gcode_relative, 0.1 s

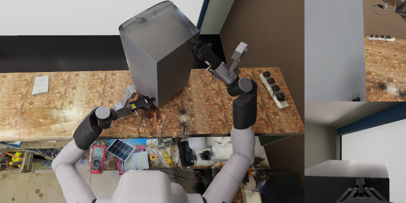R 574 -169 723, 60 73 32, 77 -64 0, 0. L 470 -22 447, 48 -82 -31, -86 -50 0, 0. Camera 79 -3 1207, 44 -2 -90, -2 -100 1

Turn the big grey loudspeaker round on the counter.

T1 G91 G1 X1.1 Y-0.2 Z-0.3
T2 G91 G1 X0.7 Y-1.9 Z-0.1
